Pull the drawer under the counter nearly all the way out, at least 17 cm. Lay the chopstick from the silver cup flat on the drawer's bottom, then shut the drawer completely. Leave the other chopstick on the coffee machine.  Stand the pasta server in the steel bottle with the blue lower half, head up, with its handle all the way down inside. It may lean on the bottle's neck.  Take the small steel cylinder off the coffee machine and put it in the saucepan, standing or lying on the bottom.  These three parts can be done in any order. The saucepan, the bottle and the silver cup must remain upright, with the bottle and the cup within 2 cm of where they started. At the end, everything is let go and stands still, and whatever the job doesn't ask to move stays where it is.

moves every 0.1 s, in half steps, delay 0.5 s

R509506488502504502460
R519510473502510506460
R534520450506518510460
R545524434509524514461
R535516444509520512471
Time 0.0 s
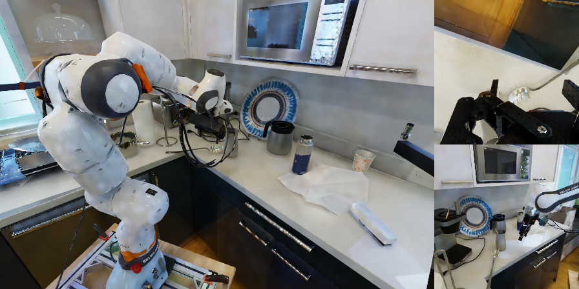C528 R489613473490596528411479541088e435521355

R535514440513520511480
R535514438513522511490
R539518430515526513500
R544520422515528513500
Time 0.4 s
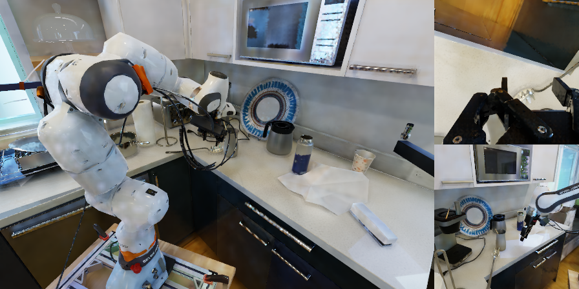C528 R492615469489595528414477545060e436521354

R546522420515528513500
R546522422515528513500
R531514442512520509500
R531514444514520509500
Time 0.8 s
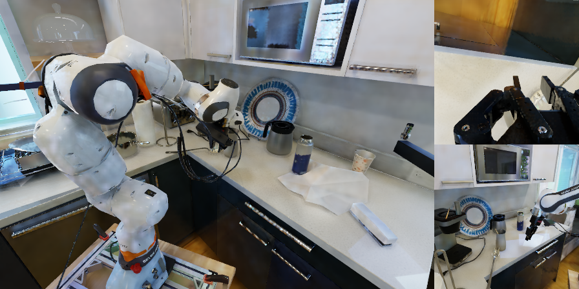C528 R499619461486594532422470554036e436521351

R535514442514522509500
R543520432515526511500
R533514444512522509500
R535516442512522509500
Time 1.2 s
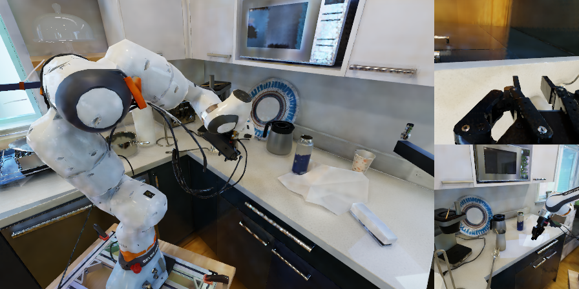C528 R507623449484591538433462563036e435522348

R537516442513524511500
R545520434513526513500
R537518446510520510500
R539520442510520510500
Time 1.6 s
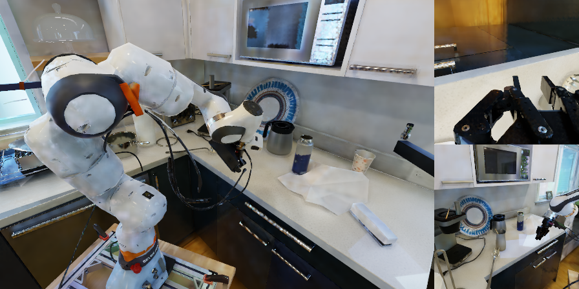C528 R513627440483588544443455569036e436522346

R541524442509522512500
R547528434511524516500
R537522446509520512500
R541522442509520514500
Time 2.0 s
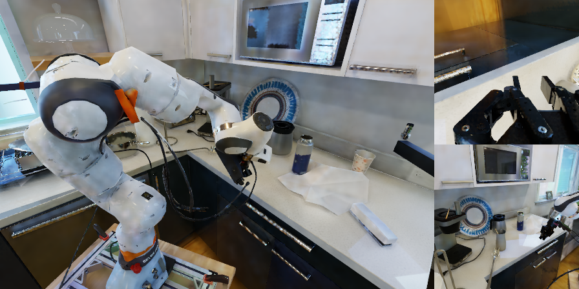C528 R519629431484585550455448573036e436523344

R545520442509520514500
R553522433509524516500
R545516446507518514500
R549518444507518514500
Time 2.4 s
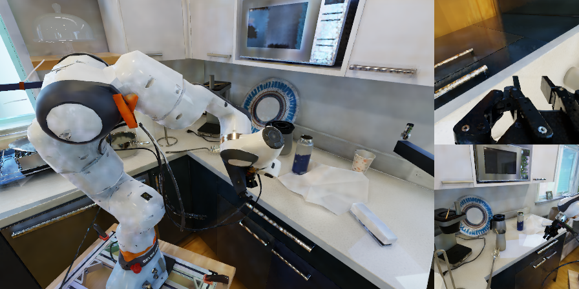C528 R525633422486582556467443575036e438523344

R553520441509520514500
R559526433511524514500
R549522446508518510500
R551526444508520510500
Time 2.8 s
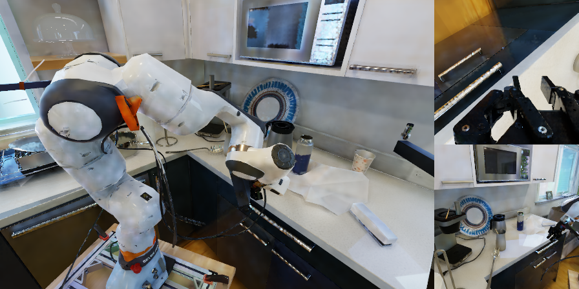C528 R531637413487579560480438576036e441523346

R555530443509522512500
R561534437511526512500
R567542429510528510500
R571548427512530509500
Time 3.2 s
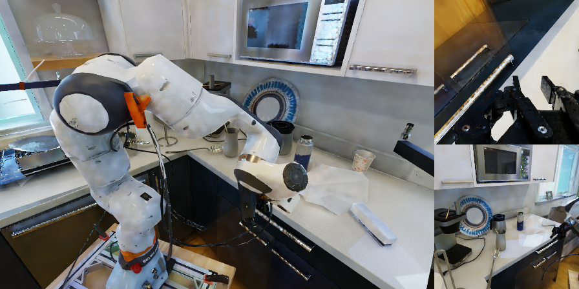C528 R537640404490575565493434575036e446522351

R567550431510528508500
R569556433512530507500
R569558437514532505500
R562554447514528503500
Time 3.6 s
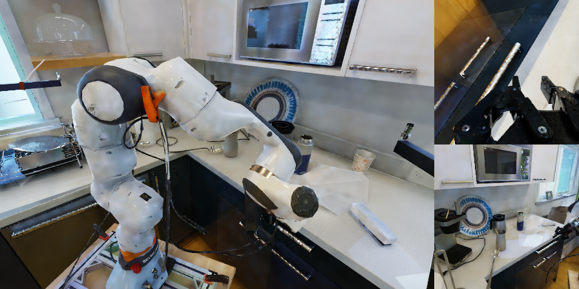C528 R544644396495570571506429570036e454524360

R562558449516530501500
R562558453518530499500
R556550461516526499500
R550548466516524497500
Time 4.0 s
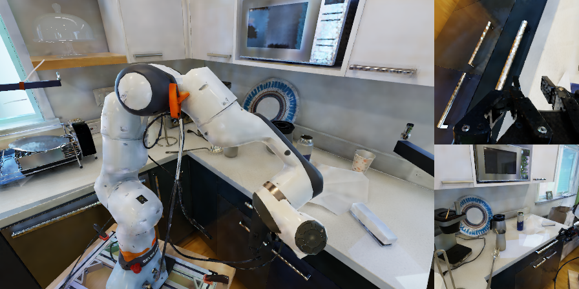C528 R552650386505565576521425563036e466528372

R547542474516522495500
R541534480514520495500
R535528482514518495500
R529518487510512496500
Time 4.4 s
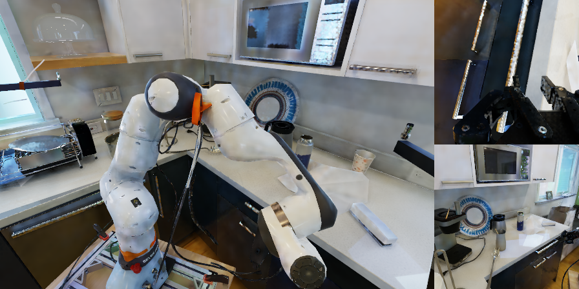C528 R560658378518559579531421553036e478535377

R528514491510510494500
R526510493510508494500
R524510493510508494500
R522510493508510494500
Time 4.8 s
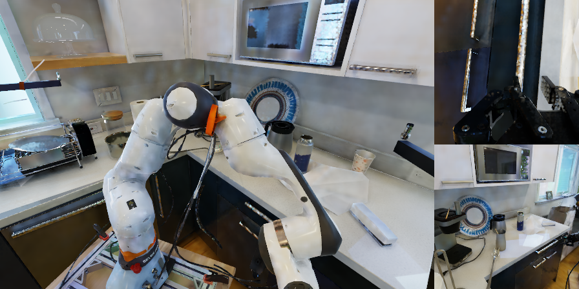C528 R565665374528554579537418544036e486541377

R522512493508510494500
R520508495508508496500
R514504497508504496500
R512500497506502496500
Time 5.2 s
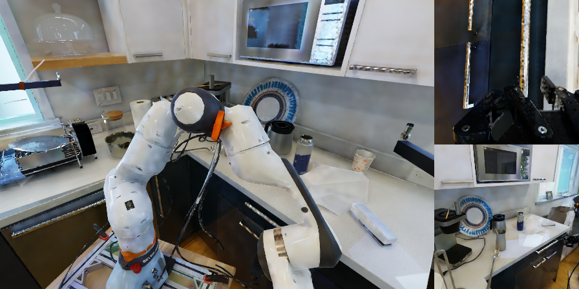C528 R567668372533551579538416539036e489544377

R512496497504502496500
R512494499504500496500
R512494499
R508494500
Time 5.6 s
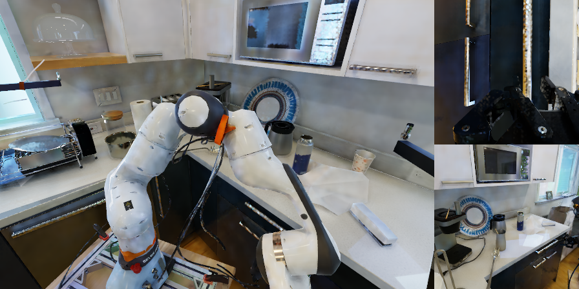C528 R569670372537550579539415535036e491546377

R506498498
hold
hold
hold
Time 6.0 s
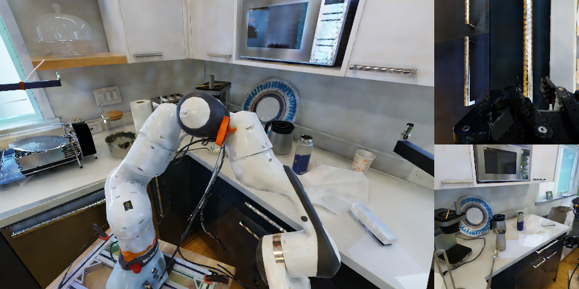C528 R570670371538549579538414534036e492547376

hold
hold
hold
hold
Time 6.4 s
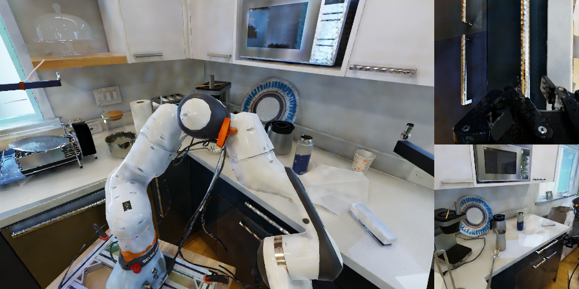C528 R571669371538547579537413533036e492547376

R505504512
R509510524
R516516537
R520522543
R518526539
R517528531
R515526523494502502500
R513522517494502502500
R511520514494502502500
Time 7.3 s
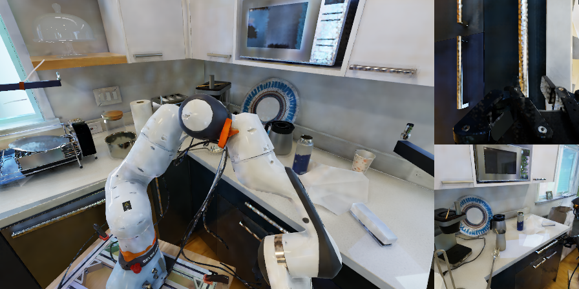C528 R572670374539545580537413532036e493548376

R511518512494502502500
R511518512492502502500
R511518514492502502500
R509516512492502502500
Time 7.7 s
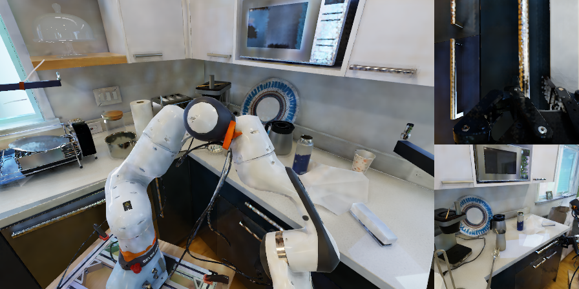C528 R574672380538544581536412531036e494550378

R504514508494502502500
R502512502494502502500
R502510498494502502500
R502508498494502502500
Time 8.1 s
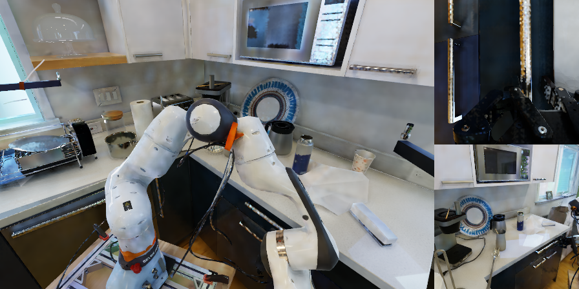C528 R575674382538544581536412531036e495551379

R502508498494502502500
R502506500
R502504502
hold
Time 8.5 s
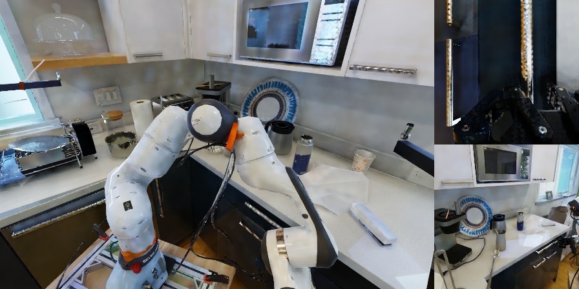C528 R576675383538544581536412531036e495552380

hold
hold
R500496498
R500496498
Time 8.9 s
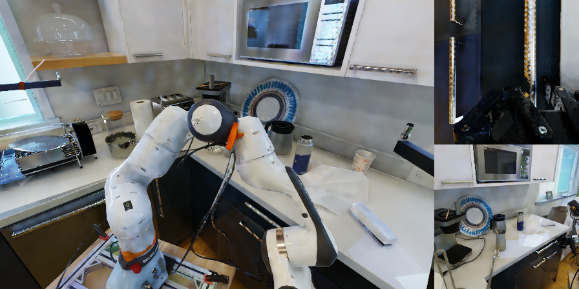C528 R576676383539546580536413533036e495552380

R500496498
R500496498
R500496498
hold
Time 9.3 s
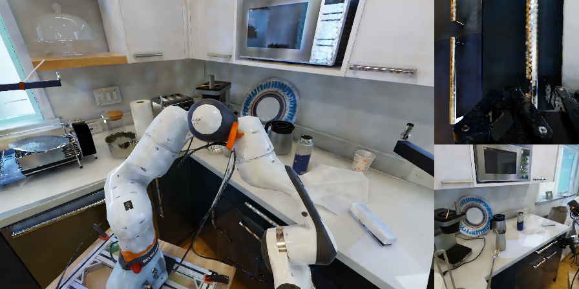C528 R576676383538547579537413534036e495552381

R498496500500500500464
R498496500500500500464
R498496502500500500467
R498496502500500500476
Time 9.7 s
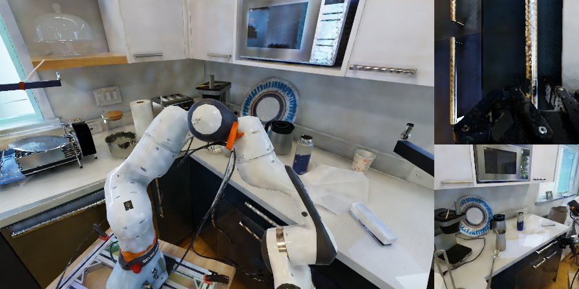C528 R576676383539547579537413533036e495552381

R496500500500500500483
R496498500500500500483
R486500491500500500483
R475500483
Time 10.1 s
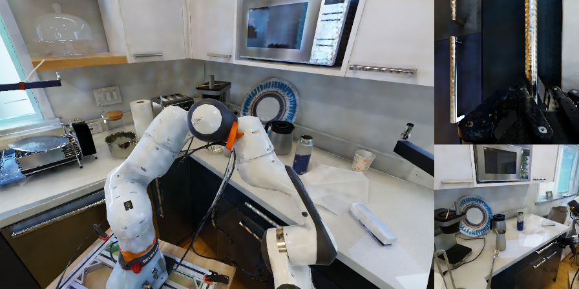C528 R577676383539547579537413533020e495552381

R456500466498500504490
R438502449496500506490
R417502430489498515490
R402502419483498521490
R408502424481500521490
R408504424477502523490
R412504426477502525490
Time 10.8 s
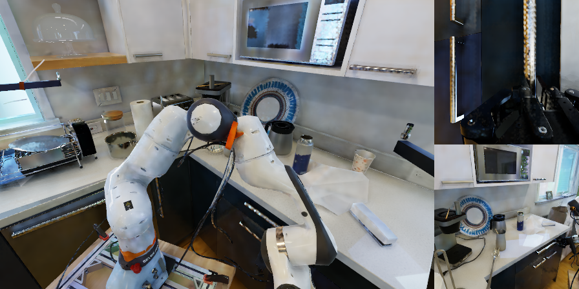C528 R576676382539547579538414533017e494551380

R419504434477500525490
R417504432477500527490
R415504430475500527490
R419504434477500525490
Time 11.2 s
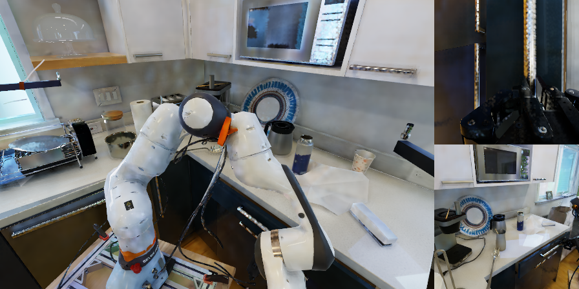C528 R565676373534555576544419539017e491547379

R423504438479500523490
R431504445481500521490
R442506453485500519490
R450506460487500517490
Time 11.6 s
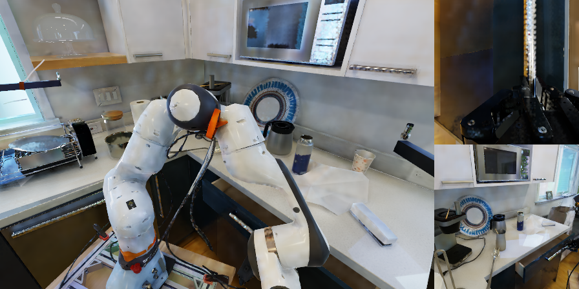C528 R556676365528566570553429546017e486542378

R458506468489498513490
R463506472488498511490
R465506474490498510490
R465506474490498510490
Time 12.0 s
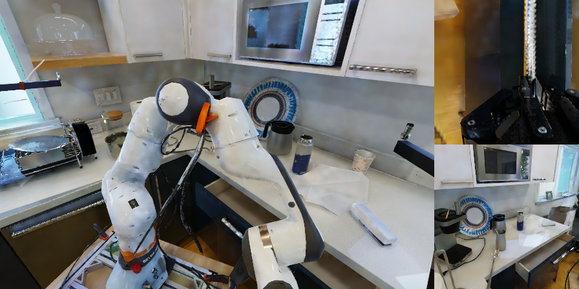C528 R547676357521574564559439552017e482538377

R465506474490498510490
R463506472490498510490
R467506476490498510490
R471506479492498508490
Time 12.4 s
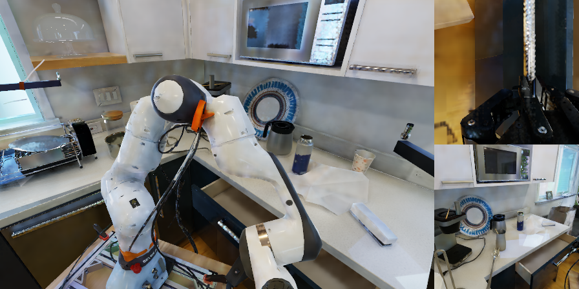C528 R544676354518577561562443554017e480537377

R475506483494498506490
R477506485494498506490
R479506485494498506490
R479506485494498506490
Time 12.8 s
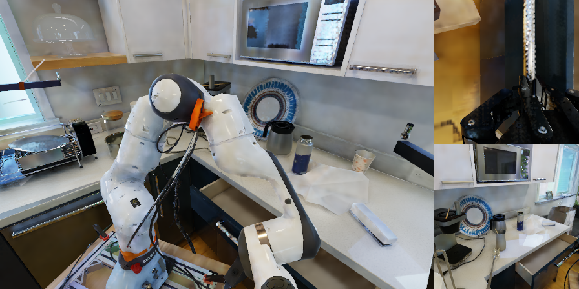C528 R542676352516579559564446555017e479536377

R479506487496498504490
R484506491
R488506495
R494506498
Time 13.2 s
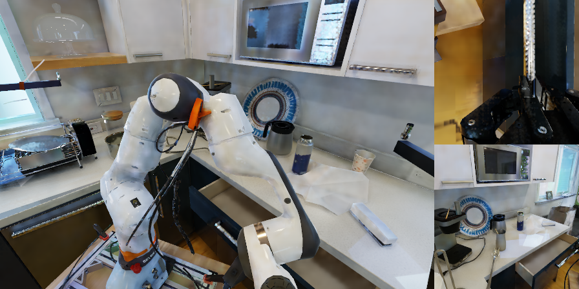C528 R541676352515580558564448556017e479536377

R496506502
R498506502
R498506502
R498506502
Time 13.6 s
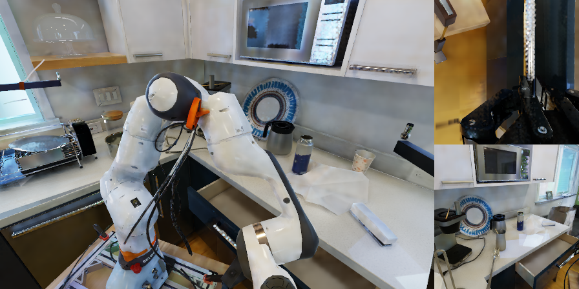C528 R539676350513581557565449557017e478536376

R498506502
R498506502
R498506502
R498506502
R498506502
R498506502
R498506502500498500519
R498504502500498500519
R498504502500498500519
R504500506502500500511
R512496507
R514494507
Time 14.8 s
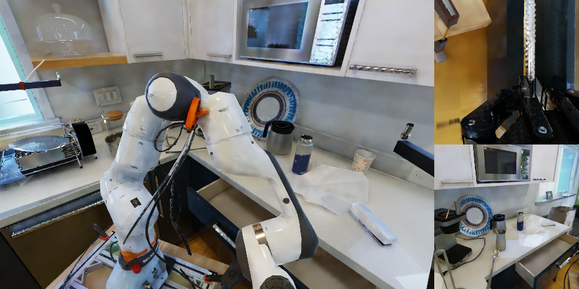C528 R539676350513581557565450557017e478535376

R514482499
R511470487
R507448474
R502428462
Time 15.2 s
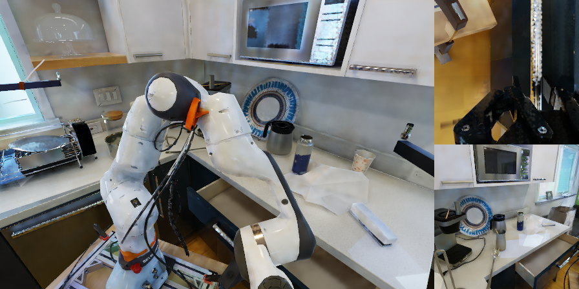C528 R536677349512582556566451558036e478535376

R507404486507492488500
R513392513513484479500
R521396555519476471500
R524410583521470469500
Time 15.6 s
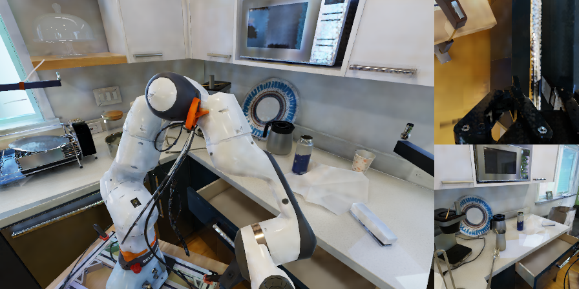C528 R537677348511582556565452558036e477535375

R518432581519474471500
R516444581517474471500
R516446581515472469500
R513452567513476473500
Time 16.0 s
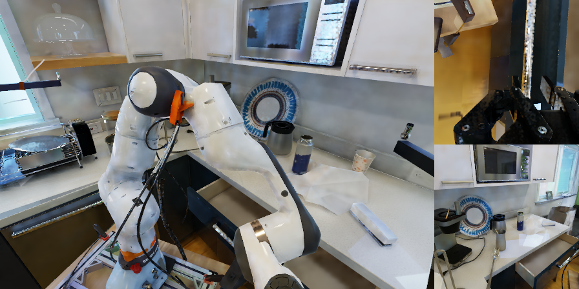C528 R537667344511582556560449562036e471530371

R515448571513474471500
R518446577515472469500
R515452569513474471500
R517450573513472471500
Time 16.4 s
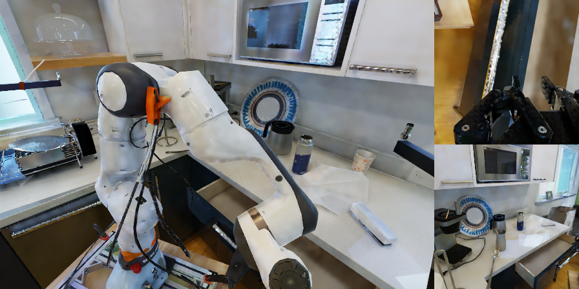C528 R541657356513576563544438565036e461525364

R520448575513472469500
R519452565513474473500
R525448571515474471500
R530442575517472469500
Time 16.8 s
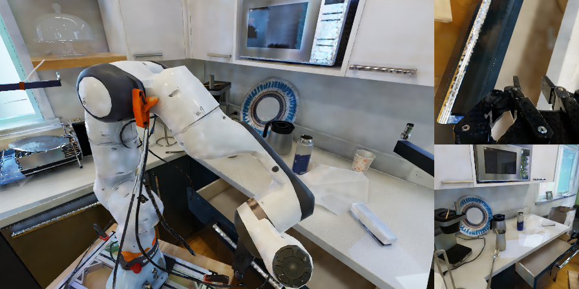C528 R544651366513571569527431567036e455524359

R527446569515476473500
R528444575515474471500
R526440579517472469500
R523444571517476473500
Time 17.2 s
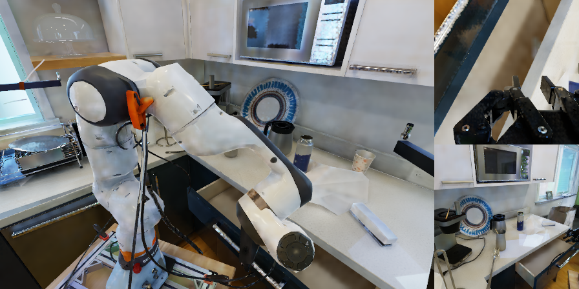C528 R545646376511567573508426567036e453523356

R520444575517474471500
R518444579517472469500
R515448571515476473500
R514448577515474471500
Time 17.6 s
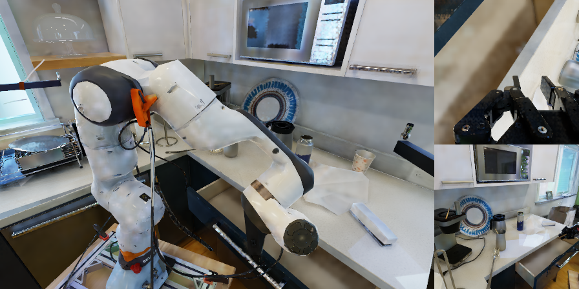C528 R548641386509563577490423563036e453523357

R510446582515472469500
R509450574513476471500
R504450580513476471500
R500448584514476467500
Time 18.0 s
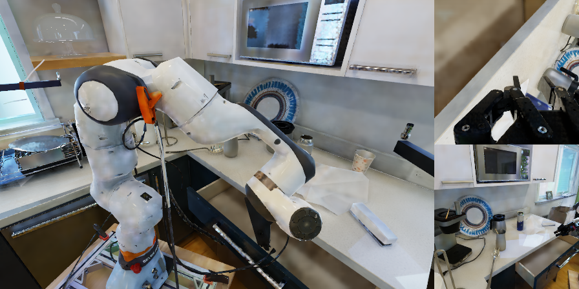C528 R550635396506558581472423557036e453523358

R500450576515478471500
R496450580515478469500
R494450582514478467500
R494452578512480467500
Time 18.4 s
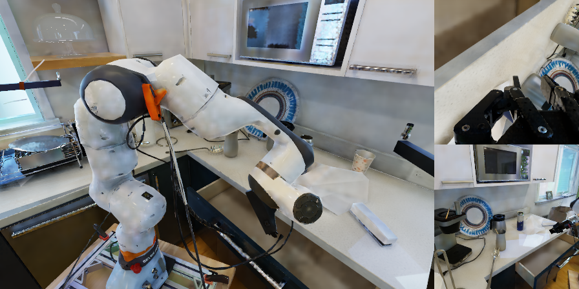C528 R550630407502555584455426550036e453523360

R490454583512480465500
R488454585512480463500
R488456581512482467500
R482458583510484465500
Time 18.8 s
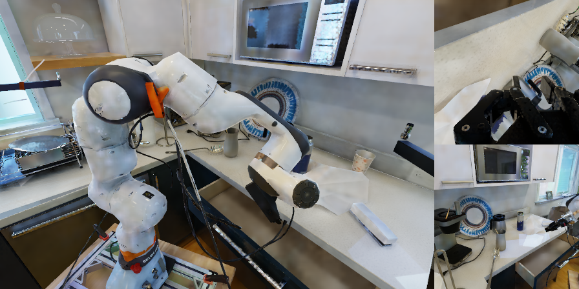C528 R549626418498551586440431540036e453523360

R478460585510484465500
R474462583510484465500
R466464584512484465500
R462466584512484465500
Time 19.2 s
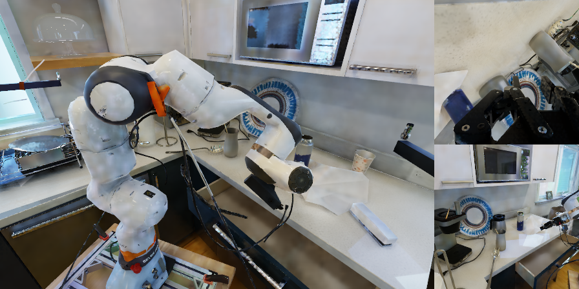C528 R546621430495549587426440529036e451523359

R460468582512484467500
R456468582510484465500
R454470582510486465500
R452470582510486465500
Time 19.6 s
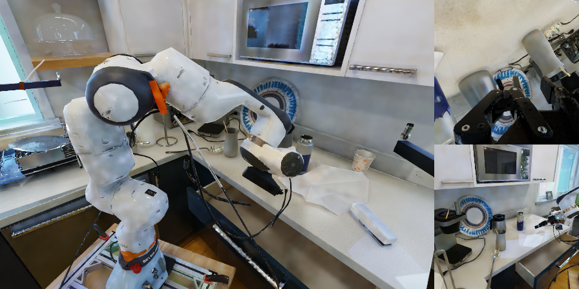C528 R543617443493548587415452520036e450522359

R450472582512486465500
R450472582510484465500
R452474582510484465500
R467480556509490476500
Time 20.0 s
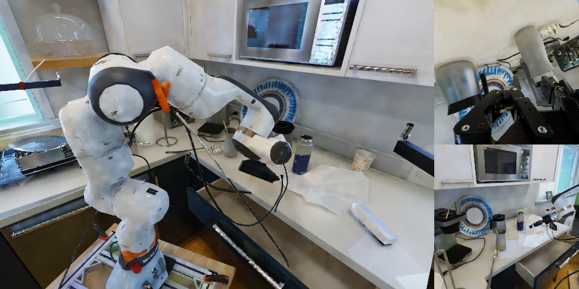C528 R537614455493547588407466510036e449522358

R469478558509490476500
R469476562509490472500
R464472576510488467500
R473474561509492476500
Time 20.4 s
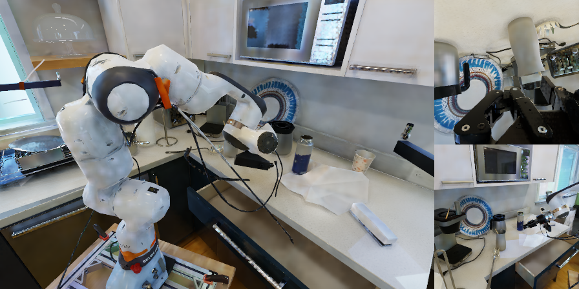C528 R530611468492546589402482501036e447522359

R473476565507490476500
R475476567507490472500
R473476573507488470500
R483484561505492478500
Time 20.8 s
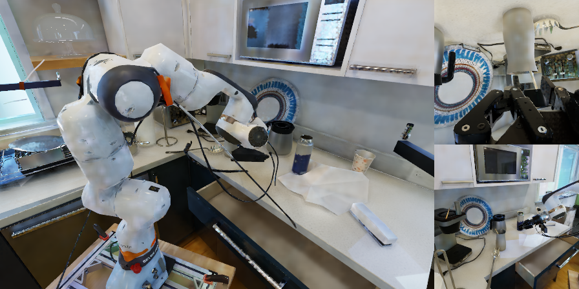C528 R524610477492545589400494494036e447522360

R487490557505492480500
R492494550505494482500
R494494548505494482500
R494494546503496484500
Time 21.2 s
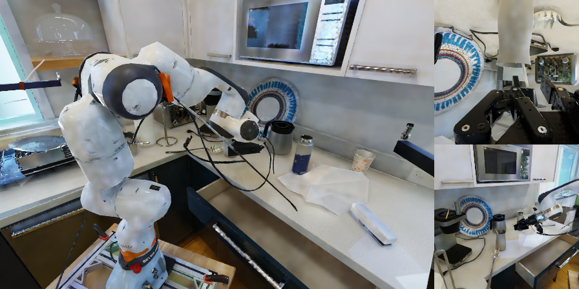C528 R518607486492543590401507488036e446522362

R498494540503498486500
R500494536503498488500
R502496532504498490500
R503496530504498490500
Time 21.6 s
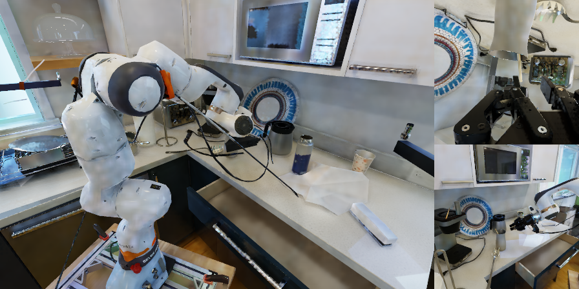C528 R513605493491542590403516483036e446522364

R503496530502500490500
R501496530502500490500
R501496528502500492500
R503498522504500494500
